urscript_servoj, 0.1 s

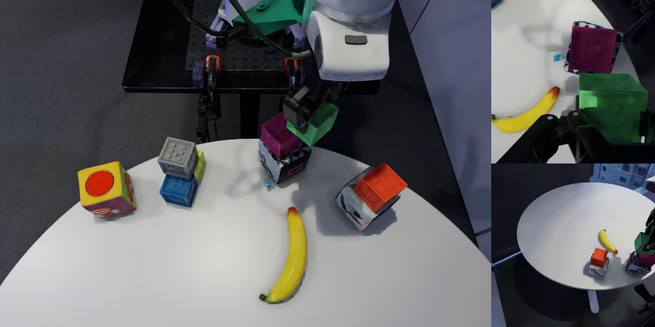R joints 7 -10 6 -160 1 151 -32, 379 82 199, 3 -1 -100, -70 72 -2, 49. Camera 673 -19 615, -45 -1 -89, -2 100 0
servoj([0.1177, -0.1785, 0.1028, -2.7889, 0.0213, 2.6351, -0.5535])
rq_move(114)

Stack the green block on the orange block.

servoj([0.1482, -0.0720, 0.1634, -2.6376, 0.0273, 2.5654, -0.4124])
rq_move(230)
